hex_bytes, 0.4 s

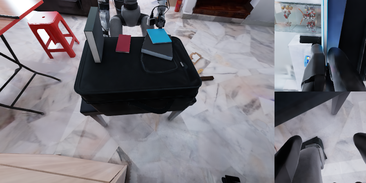R -227 557 691, -8 89 -45, -96 5 27, 69. L 149 376 672, -7 -3 -100, -6 100 -2, 5. Camera 1089, 1 86 51, 100 -1 0

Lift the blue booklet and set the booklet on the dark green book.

8008008008008008000008017BD80D800800800FFF
